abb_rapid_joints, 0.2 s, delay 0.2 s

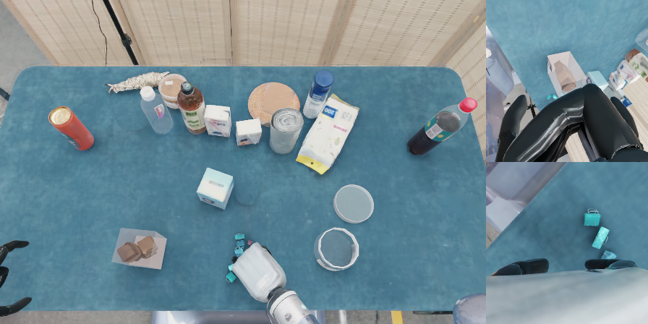R joints 44 -100 7 -118 -41 66 -94, 272 -34 56, -7 5 -100, 66 76 0, 41, tips -11 95 117, -24 129 139, -27 79 86, -39 82 70, -56 79 65. L joints 51 -109 -97 -101 37 -45 85, 245 404 205, 36 -53 -76, 91 4 41, 96, tips 14 75 133, 26 159 138, 30 80 88, 41 83 68, 58 79 64. Camera 235 -11 846, 36 2 -93, 4 -100 0
T_ROB_R: MoveAbsJ [43.8,-99.9,7.3,-118.0,-40.6,66.1,-93.6], vmax, fine, tool0;
T_ROB_R: g_MoveTo 40.6;
T_ROB_R: Set_thumb [-11.5,94.6,116.5];
T_ROB_R: Set_index [-24.4,128.7,139.3];
T_ROB_R: Set_middle [-26.8,78.8,86.4];
T_ROB_R: Set_ring [-39.3,82.1,70.3];
T_ROB_R: Set_little [-56.0,78.8,64.8];
T_ROB_L: MoveAbsJ [51.0,-109.4,-96.7,-101.3,37.4,-44.7,84.5], vmax, fine, tool0;
T_ROB_L: g_MoveTo 95.6;
T_ROB_L: Set_thumb [13.7,75.3,133.2];
T_ROB_L: Set_index [26.0,158.6,137.5];
T_ROB_L: Set_middle [30.3,79.7,87.8];
T_ROB_L: Set_ring [40.8,82.7,68.3];
T_ROB_L: Set_little [57.5,78.8,64.3];

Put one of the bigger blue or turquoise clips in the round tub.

T_ROB_R: g_MoveTo 38.2;
T_ROB_R: Set_thumb [-11.5,94.6,116.6];
T_ROB_R: Set_index [-24.4,128.8,139.3];
T_ROB_R: Set_ring [-39.2,82.1,70.3];
T_ROB_R: Set_little [-55.9,78.8,64.8];
T_ROB_L: MoveAbsJ [51.2,-109.8,-96.8,-100.6,36.8,-45.3,84.9], vmax, fine, tool0;
T_ROB_L: g_MoveTo 100.8;
T_ROB_L: Set_thumb [13.7,75.5,133.1];
T_ROB_L: Set_index [26.0,158.5,137.6];
